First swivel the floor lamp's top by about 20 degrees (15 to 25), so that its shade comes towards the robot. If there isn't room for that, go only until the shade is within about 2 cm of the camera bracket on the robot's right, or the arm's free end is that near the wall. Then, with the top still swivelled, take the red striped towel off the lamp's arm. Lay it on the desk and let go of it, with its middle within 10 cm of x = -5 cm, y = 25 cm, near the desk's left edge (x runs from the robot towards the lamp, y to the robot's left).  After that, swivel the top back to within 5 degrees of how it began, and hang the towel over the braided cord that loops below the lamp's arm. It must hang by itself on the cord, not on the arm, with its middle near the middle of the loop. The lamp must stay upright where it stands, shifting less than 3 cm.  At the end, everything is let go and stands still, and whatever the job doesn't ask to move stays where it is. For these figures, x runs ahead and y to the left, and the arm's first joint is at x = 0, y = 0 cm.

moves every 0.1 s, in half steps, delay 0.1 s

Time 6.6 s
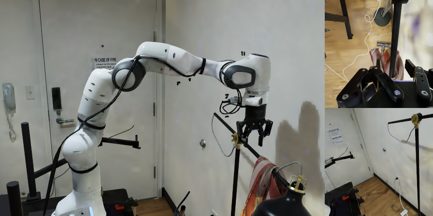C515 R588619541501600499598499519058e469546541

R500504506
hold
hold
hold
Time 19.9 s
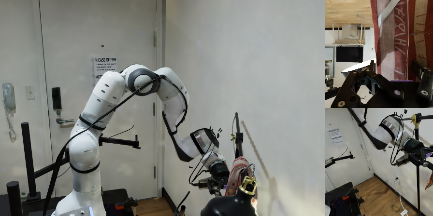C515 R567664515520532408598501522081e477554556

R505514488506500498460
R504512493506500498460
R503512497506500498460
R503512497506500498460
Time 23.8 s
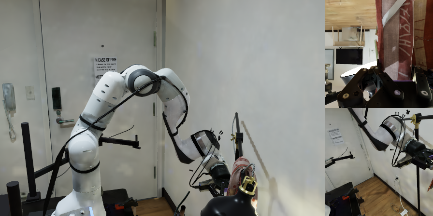C515 R567666513521534408597501522055e477554554

R420454520509490531490
R406444527512490538490
R406438527514492546490
R408434526516494552490
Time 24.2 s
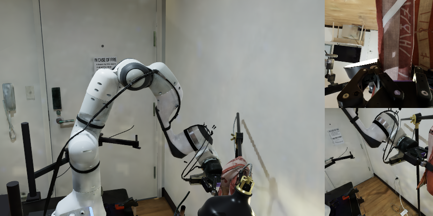C515 R560662515520537409596512526056e470548553

R417432521517496555490
R425432521517498555490
R435430520517498555490
R444428521516500558490
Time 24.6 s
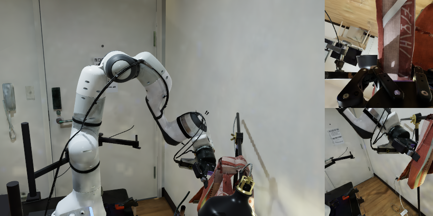C515 R548651518510546412589536529055e457540551

R453428518516498558490
R464428519516498558490
R478426517516498558490
R487426519515498556490
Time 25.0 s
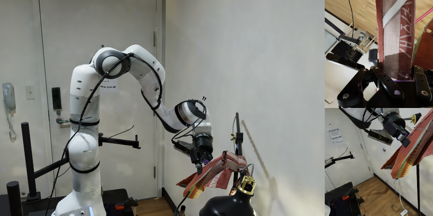C515 R540639519497551414575558532055e449537550

R498426520515498556490
R504428520516498558490
R512430519516496558490
R521434521516496558490
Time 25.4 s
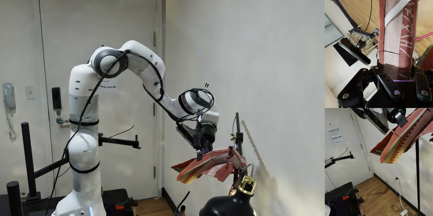C515 R538627519485551415557575535055e448536549

R531440520514494559490
R541446519514494559490
R552454520511492557490
R558458520511492557490
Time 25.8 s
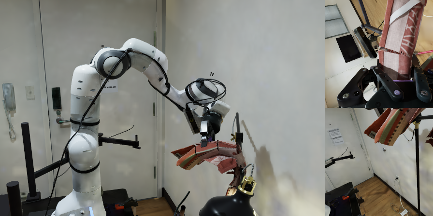C515 R540615519476547415533586539055e451538550

R564460518511490557490
R572460516509488558490
R579458513506484555490
R583458512502482554490
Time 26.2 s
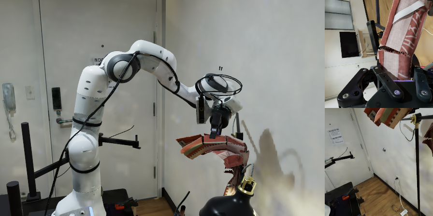C515 R546607519468542415507590542055e459541552

R588462513501478552490
R588464515499478552490
R589462517499476552490
R587458517495476552490
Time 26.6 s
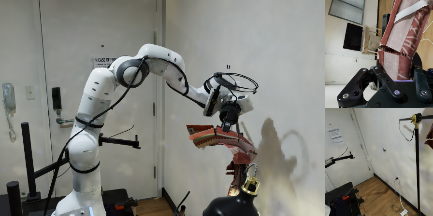C515 R555600517467534412480589542055e467546554

R590452521492474549490
R591446524487472548490
R588438528485470546490
R583432531485470546490
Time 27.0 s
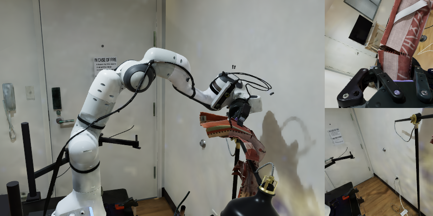C515 R565593515471524407454581536056e473551555

R574420532482472545490
R570410531480472546490
R564384526477472542490
R559360522475472541490
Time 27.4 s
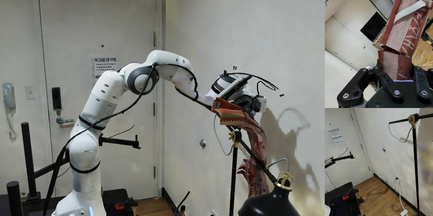C515 R574586517479513403431568524056e475553558

R550332518474474537490
R532342509475482522490
R518358503481490508490
R515336500482488510490
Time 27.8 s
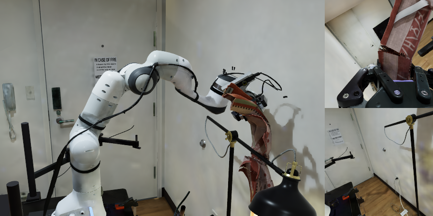C515 R581579520489503401417554511056e475553559

R511348501483488507490
R512312507480484508490
R508328506482486503490
R503344503483490499490
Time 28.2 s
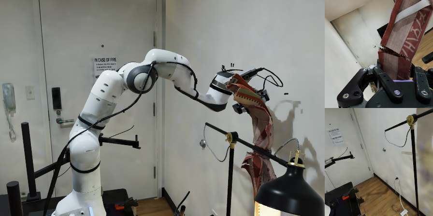C515 R583572520493500400412548506056e474552559

R502314501482488501490
R502324499482490501490
R499330496482492497490
R496342493483494493490
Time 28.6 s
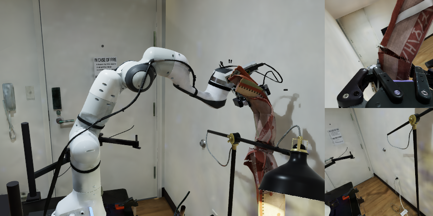C515 R584566521497498400410543502056e472551559

R495352489483496493490
R494356487483496493490
R494356487483496491490
R494356487484496490490
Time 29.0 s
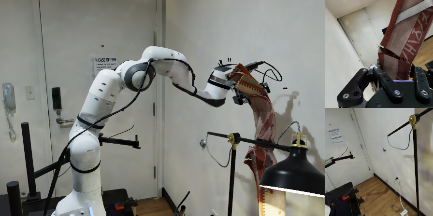C515 R584565522497498400409542502056e472551559

R494356487484496490490
R494356487484496490490
R493356485484496490490
R493356485484496490490
R493356485484496490490
R493356485484498490490
R500500500500500500490
hold
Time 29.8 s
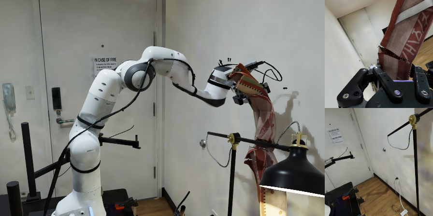C515 R584565522498499400409542501056e472551559

R499508498
R500508500
R500508500
R500508500
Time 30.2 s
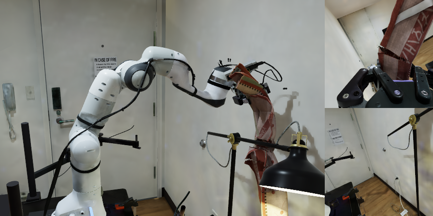C515 R584565522498498400409542501056e472551560

R500508500
R500508500
R500508500
R502508499
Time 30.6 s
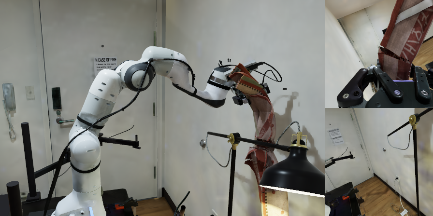C515 R584565522497497400409542501056e472551560

R502508499
R502506499
R504506499
R504506499
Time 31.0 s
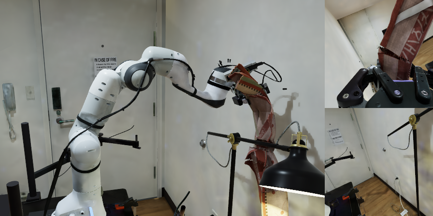C515 R584565522497497400410543501056e472551560

R504506499
R504506499
R504504499
R504504499
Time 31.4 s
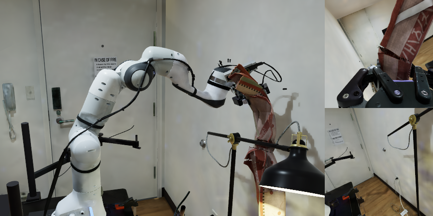C515 R584566522497498400410543502056e472551560

hold
hold
R500494500
R500494500
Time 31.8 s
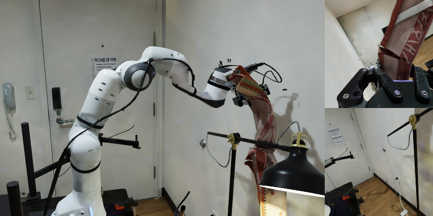C515 R584567522498499400409542502056e472551560

R500494500
R500494500
R500494500
R500494500
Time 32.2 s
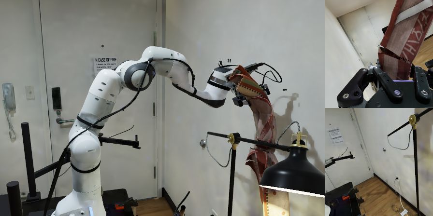C515 R584567522498499400409542502056e472551560

R500494500
R500496500
R500496500
hold
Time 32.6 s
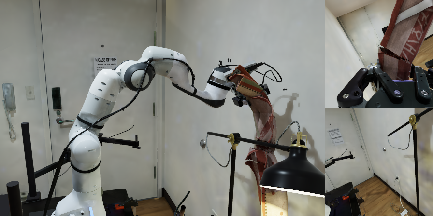C515 R584567522498499400410543502056e471551560

hold
hold
hold
hold
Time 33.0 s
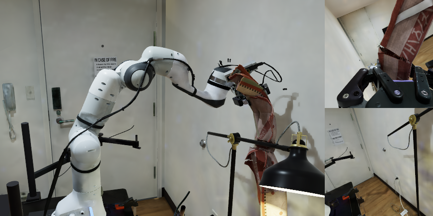C515 R584566522498499400410543501056e471551560

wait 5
R496508499501502498490
R493514498502504493490
R491522497503506489490
R489530497504508486490
R487534498504510486490
